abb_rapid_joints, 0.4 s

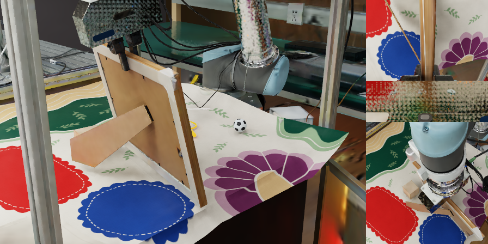R joints 12 -65 49 -63 -85 115, 552 256 257, -22 5 -98, -95 23 22, 16. Camera 1105 955 477, -66 -67 -35, -71 70 0
MoveAbsJ [11.6,-65.0,49.1,-63.2,-84.5,115.2], vmax, fine, tool0;
g_MoveTo 15.9;

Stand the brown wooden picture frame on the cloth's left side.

MoveAbsJ [11.7,-65.4,51.0,-64.6,-84.5,115.3], vmax, fine, tool0;
g_MoveTo 0.0;
